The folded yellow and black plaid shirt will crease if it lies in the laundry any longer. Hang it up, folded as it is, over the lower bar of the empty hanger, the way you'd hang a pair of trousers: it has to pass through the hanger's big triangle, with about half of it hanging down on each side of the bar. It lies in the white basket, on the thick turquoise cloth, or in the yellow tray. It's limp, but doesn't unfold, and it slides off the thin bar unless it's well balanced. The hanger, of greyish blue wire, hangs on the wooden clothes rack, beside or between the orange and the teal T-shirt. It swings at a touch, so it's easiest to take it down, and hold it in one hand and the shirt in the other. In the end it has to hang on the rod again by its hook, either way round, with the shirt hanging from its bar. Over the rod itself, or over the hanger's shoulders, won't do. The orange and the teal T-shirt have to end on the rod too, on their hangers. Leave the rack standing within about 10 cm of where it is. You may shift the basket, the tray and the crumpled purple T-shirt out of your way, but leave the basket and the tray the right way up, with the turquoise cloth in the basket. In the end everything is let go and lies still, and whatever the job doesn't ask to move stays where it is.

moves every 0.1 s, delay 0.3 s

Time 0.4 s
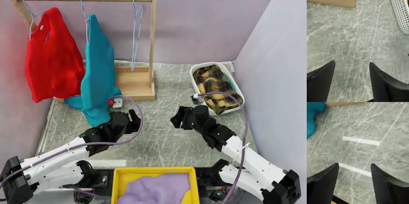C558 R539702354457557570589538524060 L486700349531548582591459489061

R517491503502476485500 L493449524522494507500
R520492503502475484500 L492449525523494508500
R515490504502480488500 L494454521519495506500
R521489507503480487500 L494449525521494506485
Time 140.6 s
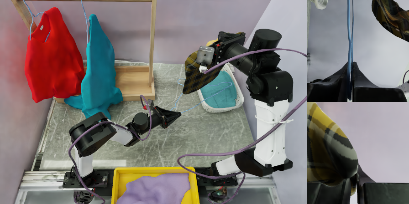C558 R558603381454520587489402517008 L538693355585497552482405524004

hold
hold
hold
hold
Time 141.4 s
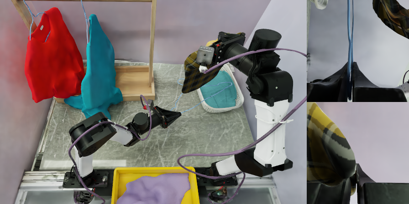C558 R558603381455520587489402517008 L538693355585497552482405524004

hold
hold
hold
hold
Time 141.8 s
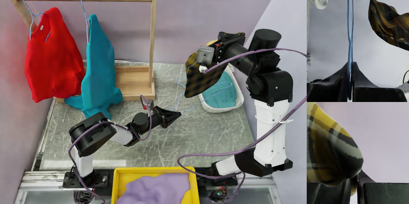C558 R558603381455520587489402517008 L538693355585497552482405524004

hold
hold
hold
hold
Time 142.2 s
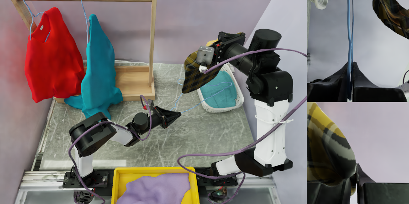C558 R558603381455520587489402517008 L538693355585497552482405524004

hold
hold
hold
hold
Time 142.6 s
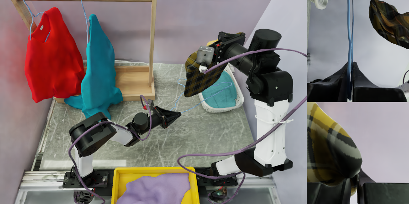C558 R558603381455520587489402517008 L538693355585497552482405524004

hold
hold
hold
hold
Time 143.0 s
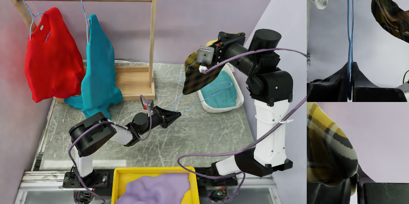C558 R558603381455520587489402517008 L538693355585497552482405524004

hold
hold
hold
hold
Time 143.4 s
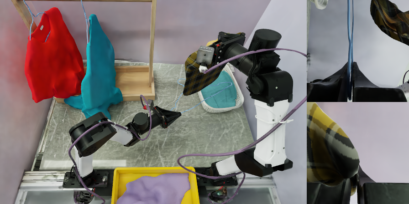C558 R558603381455520587489402517008 L538693355585497552482405524004

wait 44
L500494500
L500488500499500499498
L499476501
L498462502499500497498
L497450503500500496498
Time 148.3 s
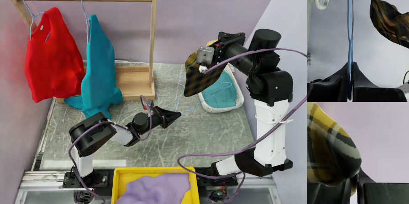C558 R558603381455520587489402517008 L538694355585499552483405525004

L497443505501500494498
L496448510501500494498
L493456515501500496498
L492458515502501497498
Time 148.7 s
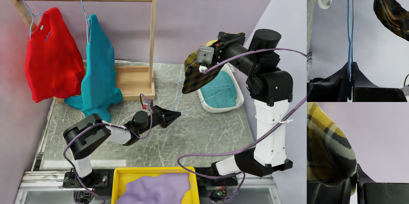C558 R558603381455520587489402517008 L538687355585500553484405526004

L494454511505502498498
R500509500 L494443503511502499498
R500518500 L493435497517503500498
R501531499501500501492 L489435492520502501498
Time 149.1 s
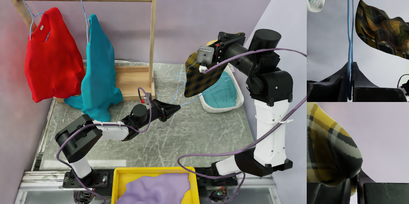C558 R558603381455520587489402517008 L536682360584502554485405526004

R502531496504500502492 L487438491522501502498
R503523495507501503492 L487448490520501502498
R511512487512501505492 L489455492518501502498
R517506481515501507492 L490457495515502501498
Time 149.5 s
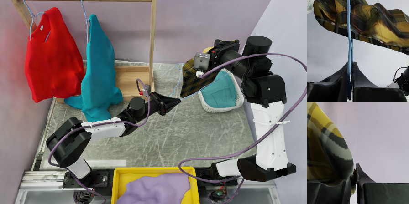C558 R558617381455526585488404523008 L534669360585496553487402513004

R516499483514501506492 L492463497512502500498
R520492477515501507492 L493459499510502498498
R521487475518500509492 L493459501508501496498
R519493480514499508492 L493462501506501496498
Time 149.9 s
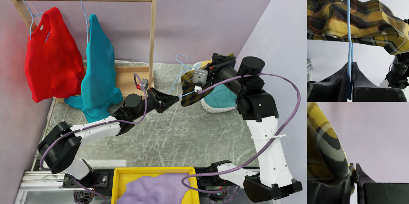C558 R562627376456520588490402517008 L532664358586495551493400502004

R518495478516499509492 L492461503505501495498
R514491479519498509492 L491459504505501495498
R509496487514498508492 L491460504505500495498
R510498487514498508492 L491458504505500494498
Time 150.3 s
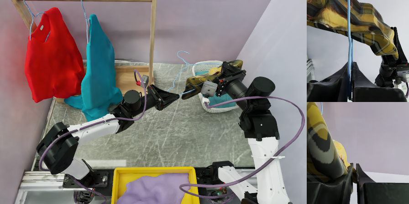C558 R569625369457503590497400502008 L532662358587495549494400500004

R508496489514498507492 L492458503506500494498
R510504490512499507492 L491458504506500494498
R508505490510499506492 L491457504506499493498
R505502493509499506492 L491459503506499493498
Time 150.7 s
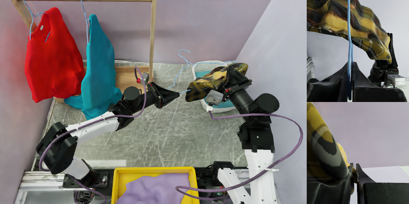C558 R572627364457487589505401487008 L532659360588496548496400501004

R505504497507499505492 L492460503506499493498
R505506499505499505492 L491461503506499493498
R505505500503500504492 L491460503506499493498
R505507501503500504492 L492460503506499493498
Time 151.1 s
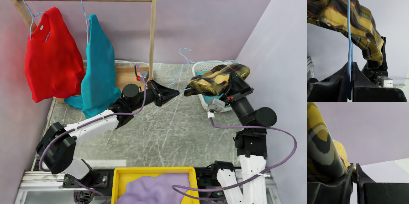C558 R574629361458475587509403477008 L531658360588497547496400501004

R505508501503501504492 L492460503506499493498
R505510503501501504492 L492461503506498492498
R505508504499501504492 L492462502506498492498
R505506504498501503492 L492463501506498492498
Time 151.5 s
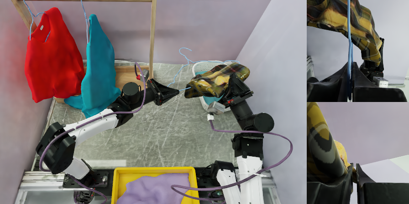C558 R574630360457468585511405470008 L531657361589497546496400501004

R506506505497501503492 L492463501506498492498
R506507506496501503492 L492463502506498492498
R506508506496502502492 L492465501506498493498
R505510507495501502492 L493470500505499494498
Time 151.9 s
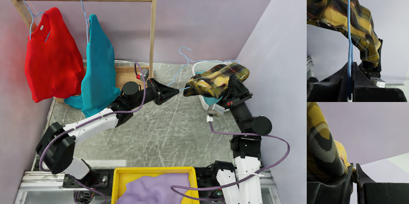C558 R574630359457465583512406468008 L531656361589497546496400501004

R505510507495501502492 L495479498504499495498
R504509506495501502492 L497487498502499496498
R503508504496501501492 L499494499
R501507503497501501492 L499496500
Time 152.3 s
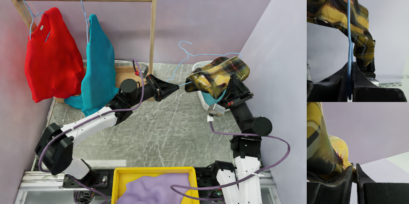C558 R575630359458465583513406467008 L530649362588491547492400497004

R501506503497501501492 L499497500
R501505503 L499497500
R501503502
R502501501
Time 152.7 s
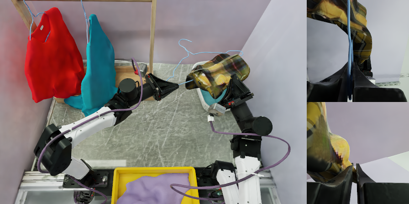C558 R575631360458466584514406469008 L529648362588490547491400497004

R502500500
R502499501
R502499500
R502499501
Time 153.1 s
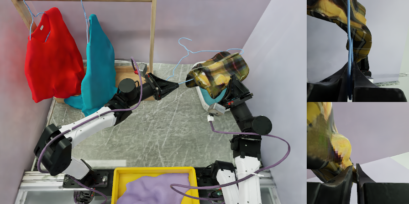C558 R575632360458468585514405471008 L529647362587489547490401496004

L500502500
L501502500
L501503500
L501503500
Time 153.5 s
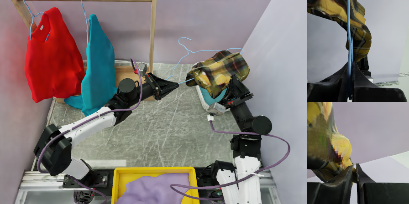C558 R576632360459467585514405471008 L529647362587489547489401496004

L500503500
L500503501
L500503501
L500503501
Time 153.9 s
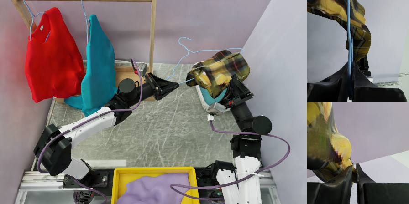C558 R576632360460467586514406470008 L529647362587489548489401496004

L500503500
L500503500
L500503501
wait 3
R500498497
R501496495
R504493492
R505490490
R506488487
R505484484
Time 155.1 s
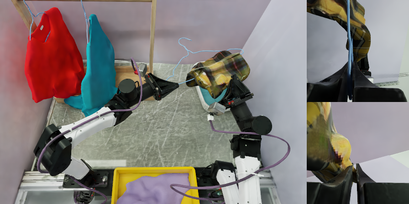C558 R577632360460468586514405471008 L529647362587489547489401496004

R503485484
R502487486 L500501502
R500489487500497500492 L500501502
R498490490501497499492 L500501502
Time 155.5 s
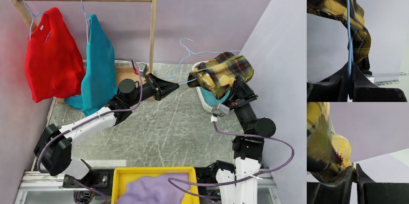C558 R580630357461468586514405471008 L529647361588488546489401496004

R496490490501496499492 L500502502
R495491491500495499492 L500502501
R495491491501495499492 L501502500
R493490492501495499492 L501502499
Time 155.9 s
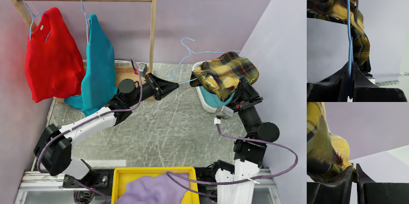C558 R581628355463467587514406470008 L529647362587488548489401495004

R491489493502495498492 L501502498
R491490493502495498492 L501502498
R491490493502496498492 L501502498
R491490493502496498492 L501502498
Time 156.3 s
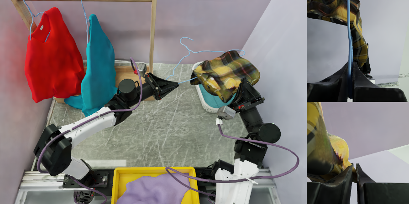C558 R582628354463467587515406471008 L529647362587488549489401495004

R492492494501496498492 L502502497
R494495496501497499492 L502502497
R497499499 L502502498
L502502498
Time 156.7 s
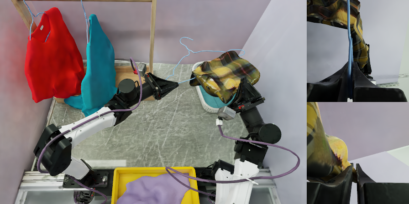C558 R581626353461466586514406470008 L529647362586488549489401495004

L501502498
R501502501 L501502498
R501502501 L501502499
R501502501
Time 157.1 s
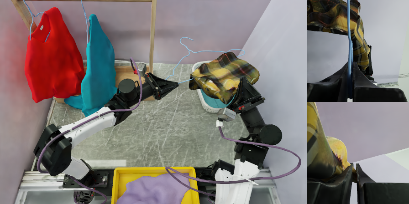C558 R580625352459466585514406469008 L529647362587488549489401496004

R501502501
R501502501
R501502501
R501502501
R501502501
R501502501
R503504499
R504507497
R506512493501500501492
R507516491502500501492
R505518491503499502492
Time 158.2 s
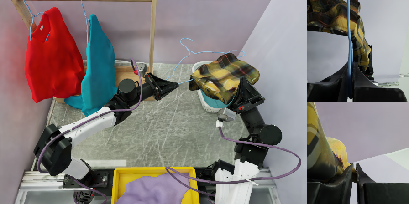C558 R580625352459466585514406469008 L529647362587489548489401496004

R502516492504498502492
R498515497505498501492
R496515500504498501492
R496510502503499500492
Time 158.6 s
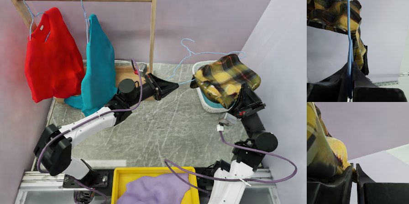C558 R583631349461464585516407467008 L529647361588489547490401496004

R497508505
R500507507
R501509509501503501492
R503513510500503501492
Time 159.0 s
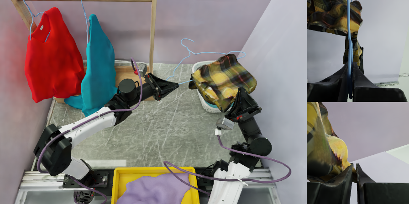C558 R581635349459461582517408465008 L529647362587489548490401496004

R505511509499504502492
R506512510498504502492
R505511511498504502492
R505512511498504502492
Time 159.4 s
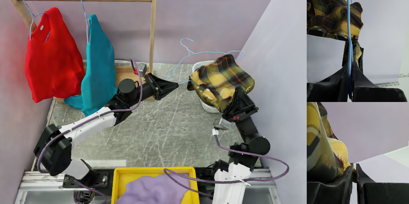C558 R579636350457460581517409463008 L529647362587489548490401496004

R506512510497504502492
R507512510497504501492
R507511509497503501492
R507510508497503501492
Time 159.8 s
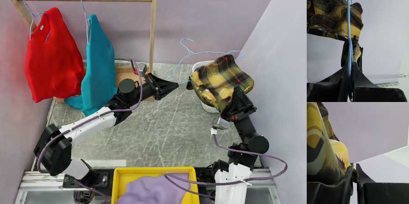C558 R578636351458458581517409462008 L529647362587489548490401496004

R507510508497503502492
R506508507497503502492
R506507506498503502492
R505504505498502501492
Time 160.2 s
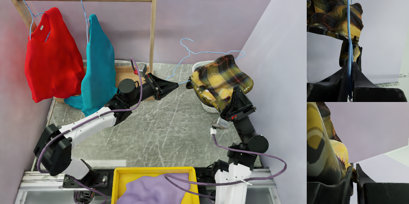C558 R579637351458459581516409462008 L529647362587489548490401496004

R504502503
R502500501
R500498499
R499497498
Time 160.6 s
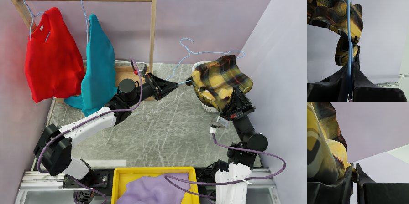C558 R580639353460461583517408465008 L529647362587489548490401496004

R500497498
R499497497
R499497497
R499497498
R499497498
R499497498
R499497498
R499497498501500500522
R499497498501500500522
R499498498501500500520
R498499499
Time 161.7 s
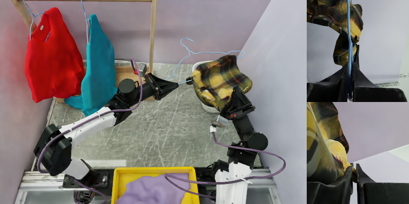C558 R580639353460461583517408465009 L529647362587489548490401496004

R497499499
R497499499
R498500499
R499502499499499498500 L500499501
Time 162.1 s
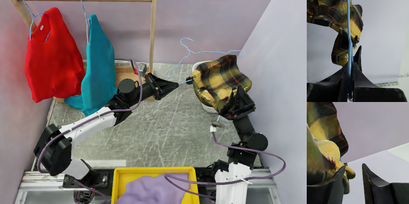C558 R580639353461460583517408464029 L529647362587489548489401496004

R499504499497499498500 L499497501
R498510499494499496500 L499493503
R497515498490498495500 L497489505
R496518498487497493500 L496484508
R496520498485497492500 L495479510
R495522499484496492500 L493476513
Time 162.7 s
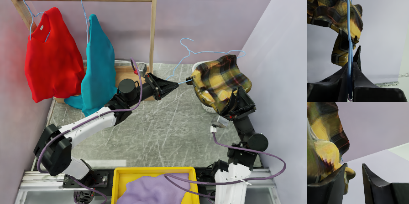C558 R581641353462463585515407467029 L529647362587489548489401496004

R494523499484495493500 L493479513
R493521500486495495500 L494485512
R493518499488495496500 L495489511
R493515499490495496500 L496491510
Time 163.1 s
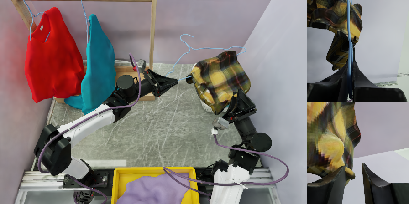C558 R582644352461476589508403478029 L527642364587487547489401494004

R495513498491496497500 L495490509
R495512499492496497500 L495488509
R495510499494496498500 L496487506
R495509500494496498500 L497486505
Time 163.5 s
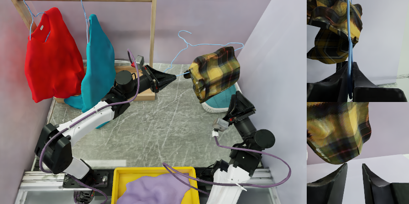C558 R582647351460486590505401486029 L526642368586489549490401495004

R496508500494497498500 L496487505
R496506500495497499500 L497488504
R497506500496497500500 L497489503
R498507501496497501500 L498490502
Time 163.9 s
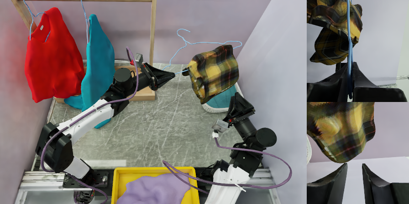C558 R581649351459490591502401490029 L525641370587489549490401495004

R498506502497497501500 L499490501
R497505502497496501500 L499489501
R497504502497496501500 L499489501
R497504501498497501500 L498490501
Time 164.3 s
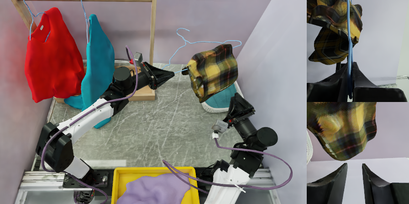C558 R582649351459492591501400492029 L525641370587489549490401495004

R498502501 L499494501
hold
hold
hold
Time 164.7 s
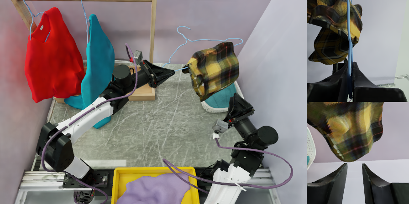C558 R581650351457493590502400494029 L524638370587488548489401495004

hold
hold
hold
hold
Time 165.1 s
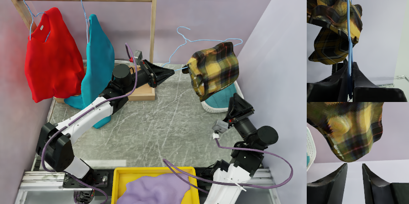C558 R581650351457493590502400494029 L524638370587489548490401496004

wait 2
L498498497502499501498
L496497495503498502498
L491495489505496505498
L486493482508493508497
L479487472511489511498
L473483466515486513498
L470486462516484516498
L470495465515482519497
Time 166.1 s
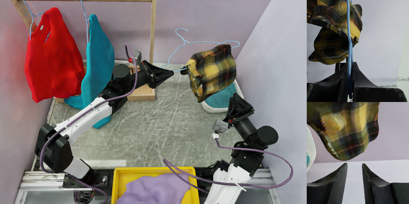C558 R581650351457493590502400494029 L521636367585492552496400491004

L470506471513480522498
L471513475512479524497
L471516479512478525498
L470513482513478524498
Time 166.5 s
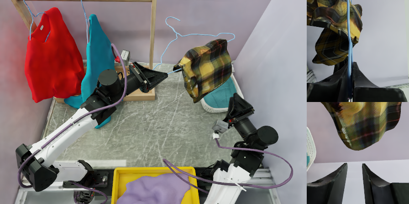C558 R581650351457493590502400494029 L515627354580490559506403476004

L469510485513478524497
L467506488514477523497
L467505490515477523497
L466506492515477522497
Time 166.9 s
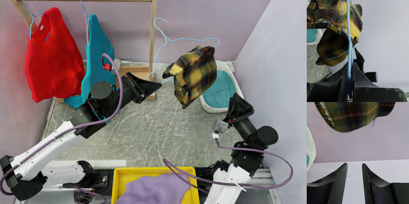C558 R581650351457493590502400494029 L509629346571499570529410469004

L465507495515476523498
L465508496514476523498
L465508496513476524498
L464508496512476525498
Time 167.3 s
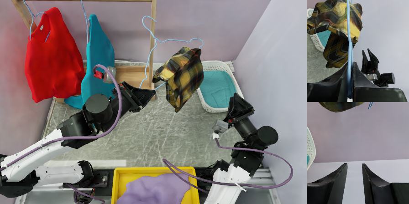C558 R581650351457493590502400494029 L503629340560500580549421463004

L463509497511476526497
L462508497510476527498
L462507497509476527498
L462506497508476527498
